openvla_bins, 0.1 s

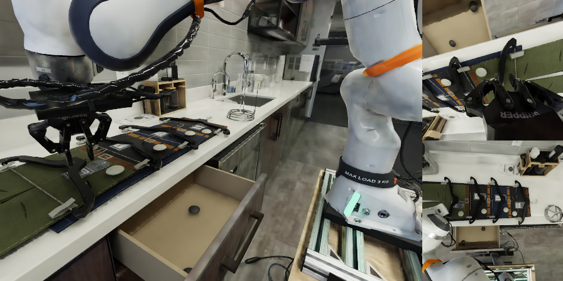R -284 35 443, -17 85 51, -72 25 -65, 36. Camera 523, 3 -93 -37

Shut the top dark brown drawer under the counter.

128 128 128 128 128 128 104
